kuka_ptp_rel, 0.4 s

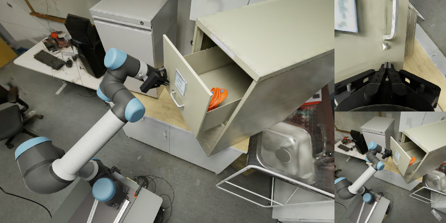R joints -203 -99 77 -111 -102 102, 529 -131 545, 54 -44 -72, -55 46 -70, 1. Camera 43 -382 1114, 49 25 -83, 44 -90 -1

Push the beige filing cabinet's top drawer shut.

PTP_REL {A1 -2.71, A2 9.72, A3 -9.28, A4 -0.79, A5 1.84, A6 -2.01}
GRIP(0.0)
